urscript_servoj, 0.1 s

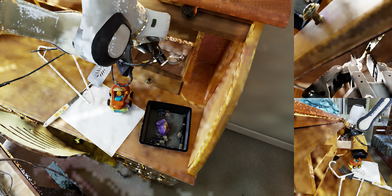R joints 5 26 -13 -112 -16 163 32, 721 -100 194, 42 -22 -88, 39 92 -4, 19. Camera 373 -328 700, 35 30 -89, 64 -76 -1
servoj([0.0828, 0.4464, -0.2213, -1.9492, -0.2786, 2.8452, 0.5645])
rq_move(196)

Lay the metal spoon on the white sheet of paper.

servoj([0.1102, 0.4708, -0.2449, -1.9282, -0.2940, 2.8315, 0.6018])
